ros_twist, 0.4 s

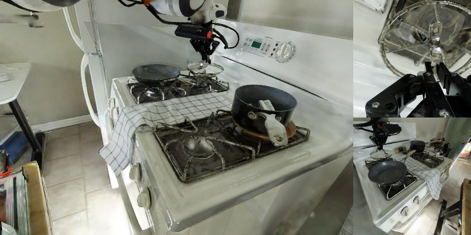R 827 219 137, 36 11 -93, -26 97 1, 16. Camera 224 -375 348, 52 67 -53, 81 -59 4

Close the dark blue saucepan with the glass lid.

twist: {linear: {x: -0.041, y: -0.136, z: 0.083}, angular: {x: 0.00, y: 0.01, z: -0.15}}
gripper: {position: 0.000}
